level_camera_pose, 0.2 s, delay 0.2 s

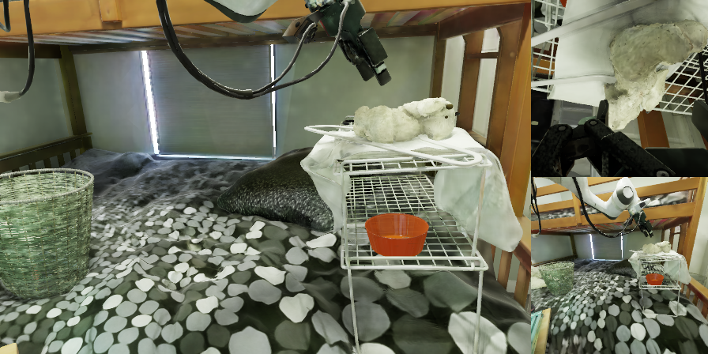R 211 40 721, 53 85 10, -10 -5 99, 78. Camera 541, -1 30 95, 100 5 0
R553510430553585510490495599078

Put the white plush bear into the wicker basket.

R554510433554583512488493599078
